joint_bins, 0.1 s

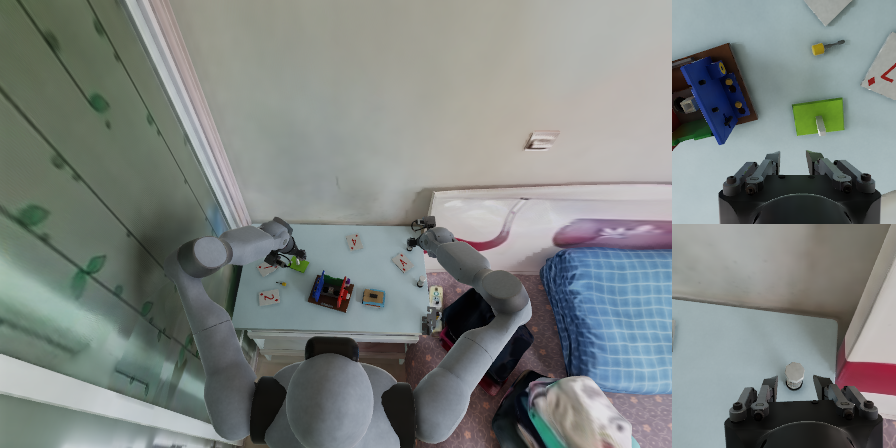R joints 33 49 -96 67 118 -29 6, 702 -304 90, 51 10 -86, 17 -98 -1, 41. L joints -55 -65 123 -82 51 -29 -5, 598 160 123, 25 -20 -95, 50 86 -5, 30. Camera -103 -24 1396, 56 3 -83, 3 -100 -2

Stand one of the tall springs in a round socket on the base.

128 128 128 128 128 128 128 119 131 130 128 126 126 138 135 84
